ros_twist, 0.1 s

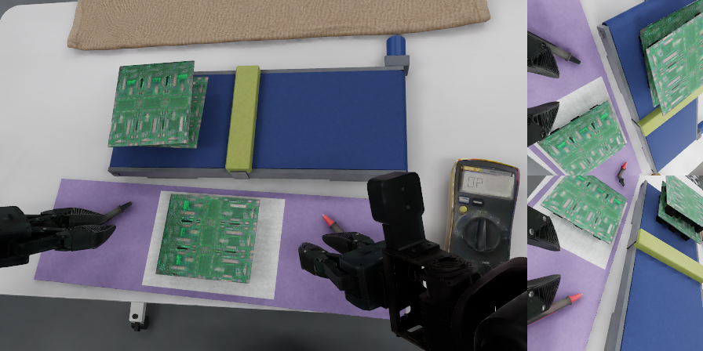R 308 -150 63, 39 57 -73, 40 -81 -42, 31. L 328 181 63, 31 -63 -71, -53 -74 42, 31. Camera 156 -200 752, 34 18 -92, 7 -98 -17

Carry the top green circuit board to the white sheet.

right_twist: {linear: {x: -0.010, y: -0.083, z: -0.010}, angular: {x: -0.46, y: -0.28, z: 0.38}}
right_gripper: {position: 0.032}
left_twist: {linear: {x: 0.015, y: 0.081, z: -0.012}, angular: {x: 0.43, y: -0.37, z: -0.44}}
left_gripper: {position: 0.032}
